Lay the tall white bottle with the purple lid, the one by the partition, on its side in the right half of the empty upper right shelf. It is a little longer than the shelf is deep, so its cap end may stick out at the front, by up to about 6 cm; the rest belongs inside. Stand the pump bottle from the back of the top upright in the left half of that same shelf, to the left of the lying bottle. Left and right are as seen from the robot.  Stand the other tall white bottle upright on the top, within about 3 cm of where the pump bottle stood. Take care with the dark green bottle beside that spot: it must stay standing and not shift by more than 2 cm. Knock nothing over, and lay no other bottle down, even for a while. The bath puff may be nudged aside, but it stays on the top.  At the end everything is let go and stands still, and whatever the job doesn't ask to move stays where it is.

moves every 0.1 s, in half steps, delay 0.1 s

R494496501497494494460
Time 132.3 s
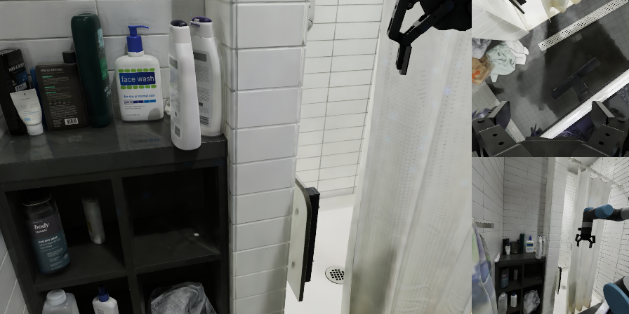C526 R568532374499600498597501475085

R490492501493486491460
R476482503486472477460
R466476502480458466490
R452468503477442452469
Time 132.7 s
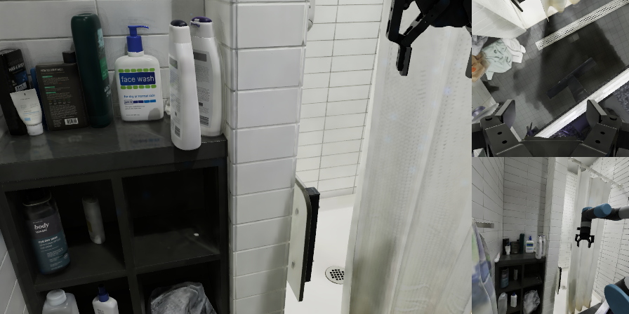C526 R566530374503600496598496480068

R442464504474430442483
R432462505475422436500
R424462506476418430500
R418464505480416428500
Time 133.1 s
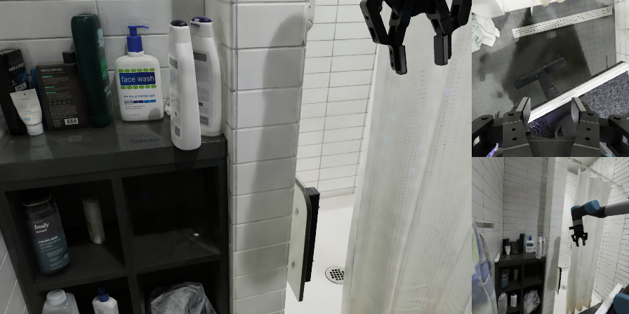C526 R560526375527596490596474508044

R414464505484416427500
R410466506488414427500
R406468506492414426500
R402472506496412426500
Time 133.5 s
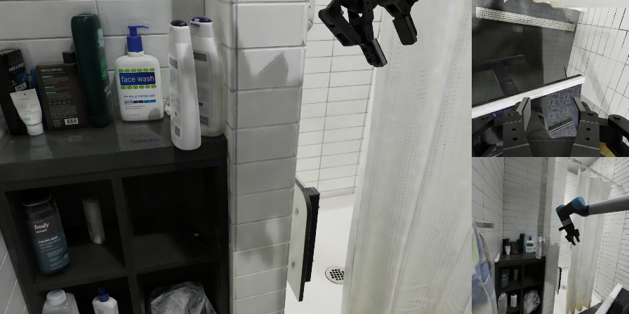C526 R550522376556583498576449541044

R398474507498412426500
R392478509502412425500
R388480510504412425500
R382484510506412425500
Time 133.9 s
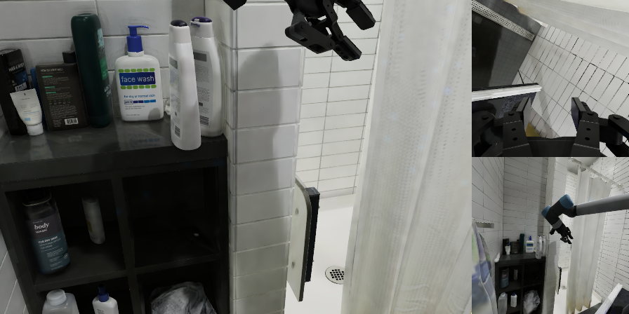C526 R539518377575562522538432563044

R378486511508412425500
R373490512508412427500
R367492512508412427500
R361496513508412427500
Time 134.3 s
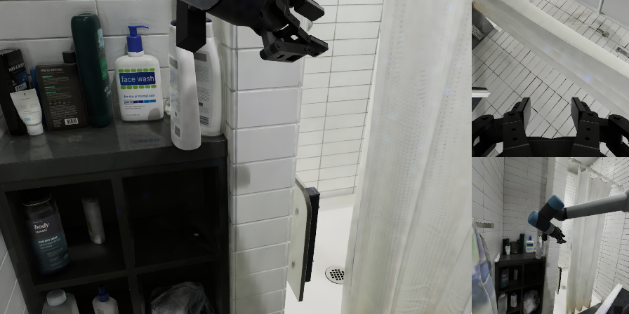C526 R525516378577537552491425566044

R357500515508412427500
R353506518508412425500
R349510520508412425500
R344516525504414423500
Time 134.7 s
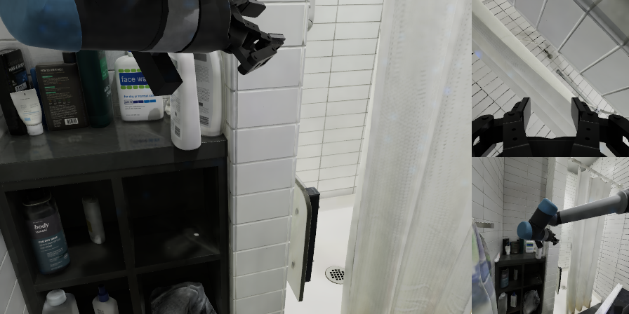C526 R508515381560513579448432551044

R338522527502414423500
R335528534496414424500
R331534540492414422500
R328540550484414423500
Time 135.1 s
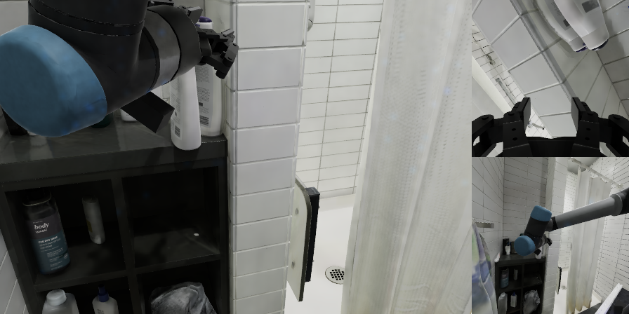C526 R489516384530497595415453525044

R327544559480416424500
R340546563475424432500
R354546566471432439500
R387540556473446453500
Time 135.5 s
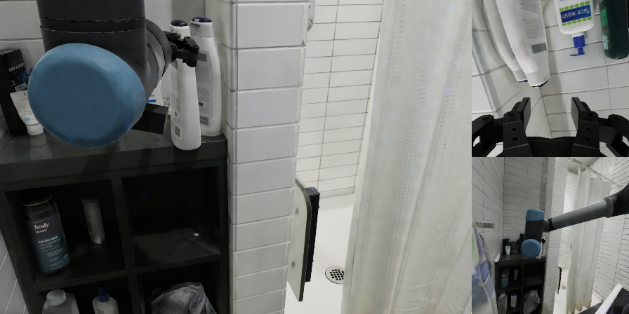C526 R469520391495500600402483495044

R416534545478460464500
R447526530483474476500
R470518519490486485500
R485514510493492491500
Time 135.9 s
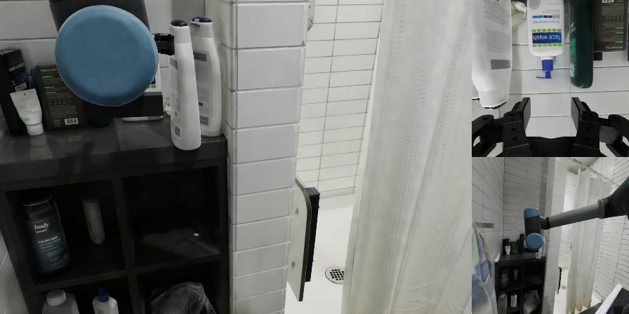C526 R457523397477511597403498477044

R492510505497496494500
R496508502
R498506502
R500506502
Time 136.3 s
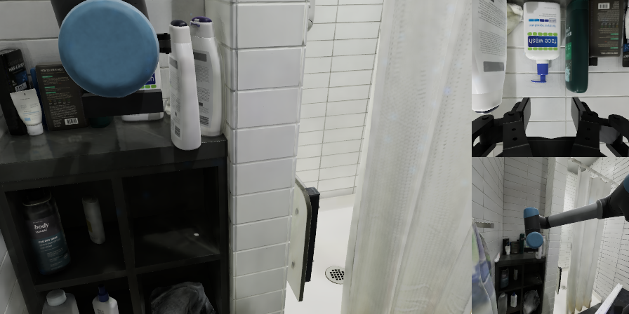C526 R456524398475513596403500475044

R500504502
hold
hold
hold
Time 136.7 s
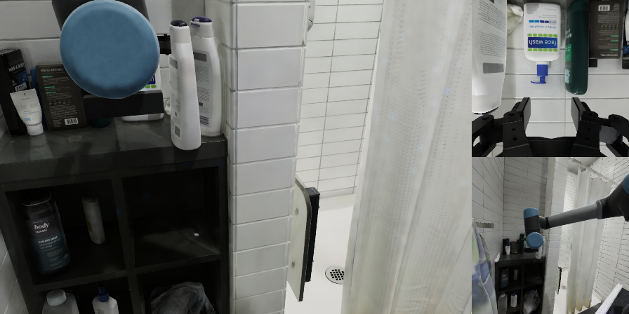C526 R456525398475514596403501474044

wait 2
R494504519502506502500
R488510539504510502500
R476520579506520503500
R466528614510526503500
R461532647512530503500
R457534667512532503500
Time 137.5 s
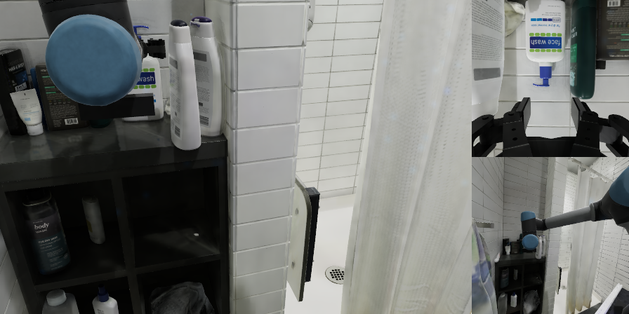C526 R453527406481511598402501481044

R464530675510528503500
R470526674508522501500
R479520647506516501500
R487514622504510502500
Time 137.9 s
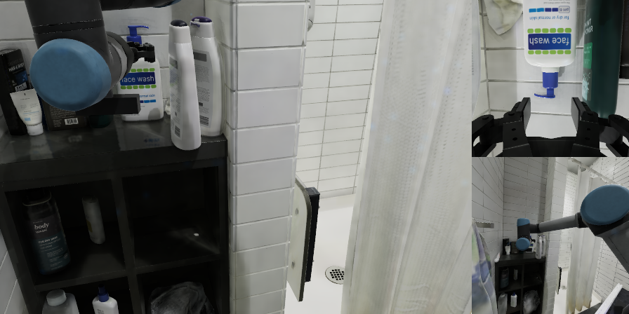C526 R448531427493507599400500493044

R493508583502506500500
R495504551
R497502528
R497500512
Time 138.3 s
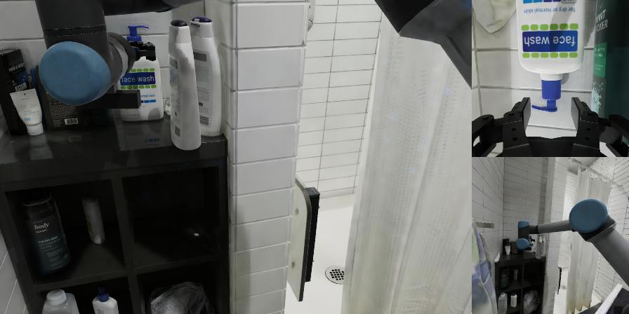C526 R447532438496506600400500496044

R499500506
hold
hold
hold
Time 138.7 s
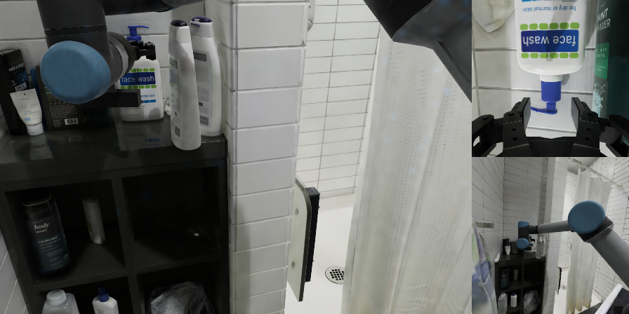C526 R447532440496506600400500496044

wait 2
R500500518
R498502538
R498502561
R496504579
R497504585500502500500
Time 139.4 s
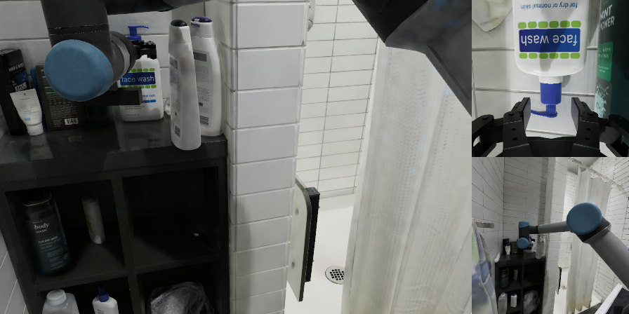C526 R447532443496506600400500496044

R497504587
R497504571
R500502554
R500502534500502500460
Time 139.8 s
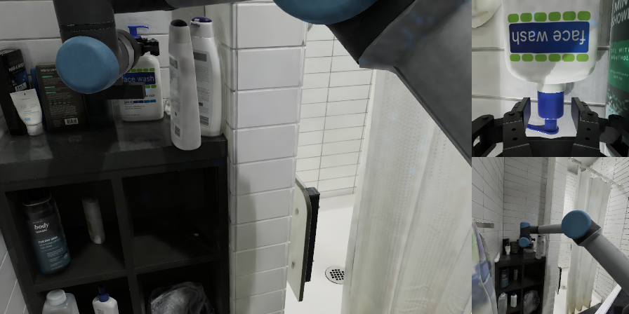C526 R447532453497506600400500497044

R500500520500502500460
R499500510500502500460
R501500506
R500500502500500500466
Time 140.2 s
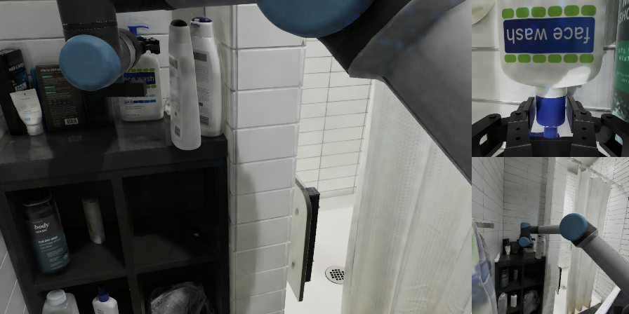C526 R446533456497506600400500497031

R500502502500500500472
R504490496500500500472
R503478490500500500472
R503480490
R503480490
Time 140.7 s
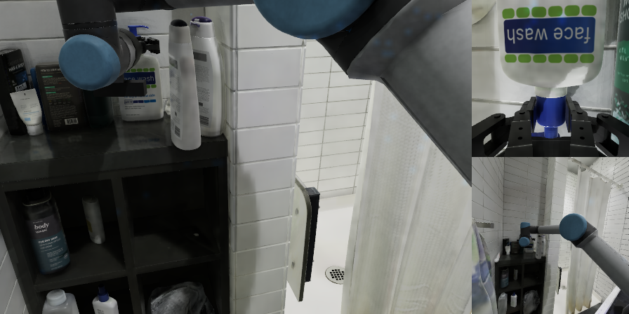C526 R446532456498506600400501498029

R503482492
R501484492
R501484494
R499486494
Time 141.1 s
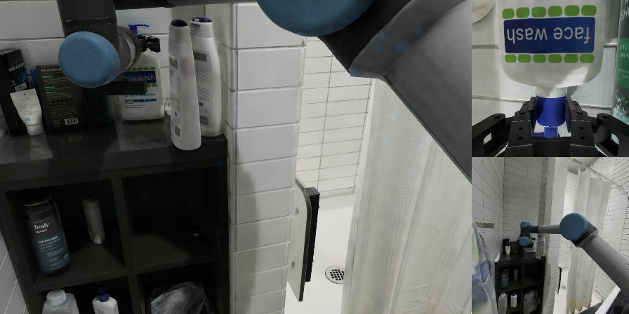C526 R447532456498506600400501498029

R499486494
R500490496
R500494498
hold
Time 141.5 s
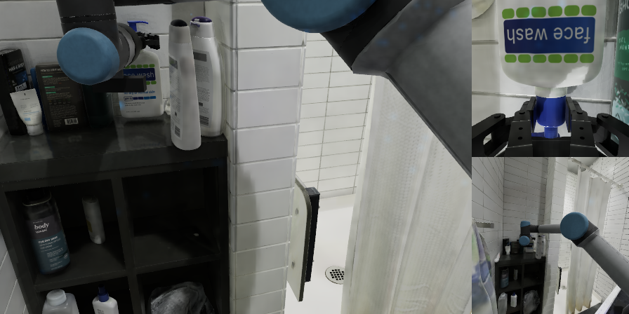C526 R447530455498506600400501498029

hold
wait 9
R498502478500496500490
R495500454500490500490
R494496408500482500490
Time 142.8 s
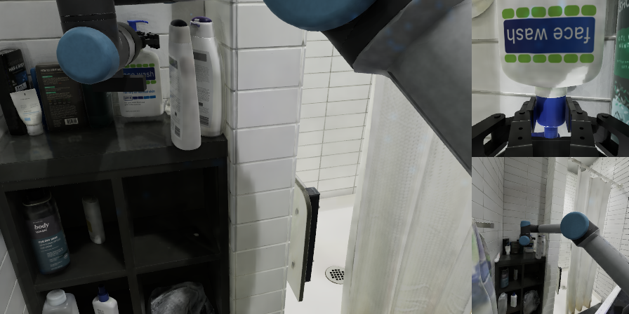C526 R447530454497506600400501497029

R492488370502474502490
R501486337502466502490
R509484316502460502490
R525486302500454500490
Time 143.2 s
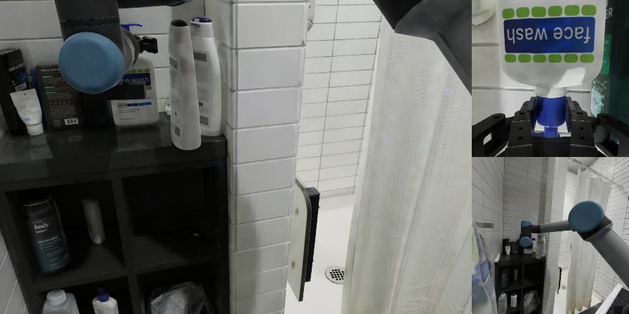C526 R446530441488506599401500488029

R541486295500452500490
R552490291500448500490
R560494290500446500490
R560530309502444502490
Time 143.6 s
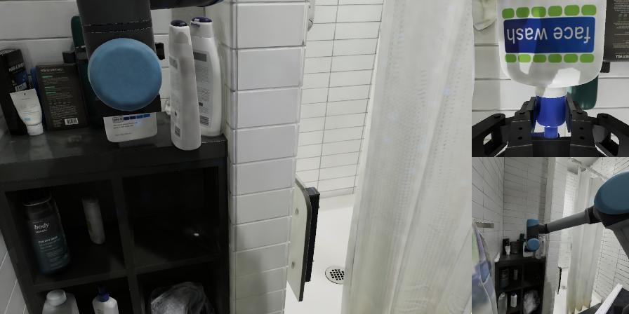C526 R450529418469506595405500468029

R558566325502442502490
R547616372502444502490
R537652412502448502490
R529678449500454500490
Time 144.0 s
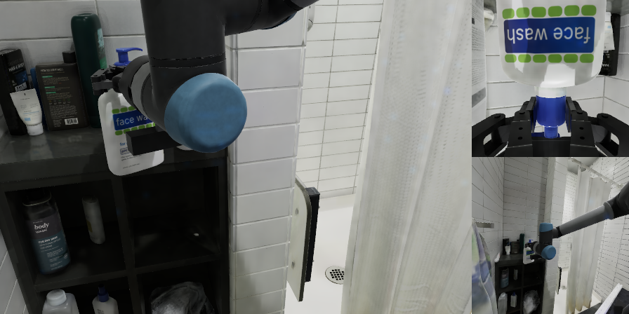C526 R456537397447506585415500447029

R523692471500456500490
R519700486500460500490
R517706492500460500490
R516710496500460500490
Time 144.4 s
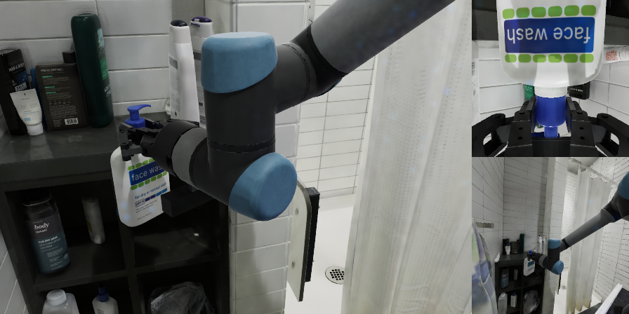C526 R459559393432506573427500432029

R516712498502460500490
R511700511502462500490
R507688525502462500490
R498646540500470500490
